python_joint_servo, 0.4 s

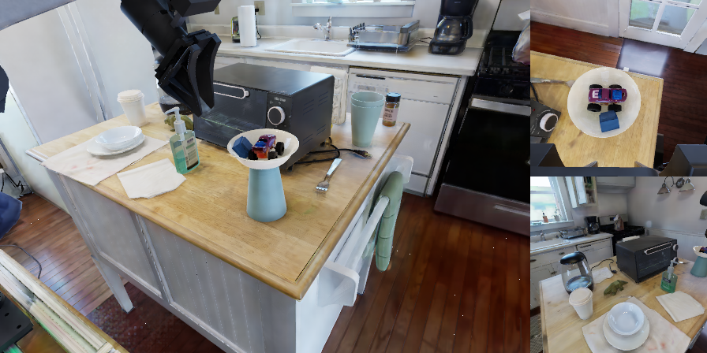R joints -14 118 133 -84 38 59, 397 -173 239, 12 -66 -74, -98 -18 0, 41. Camera 7 -555 423, 70 46 -54, 52 -85 -5
arm.servo_j([-0.242, 2.063, 2.319, -1.471, 0.655, 1.032])
arm.gripper.move(0.041)

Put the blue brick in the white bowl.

finish()
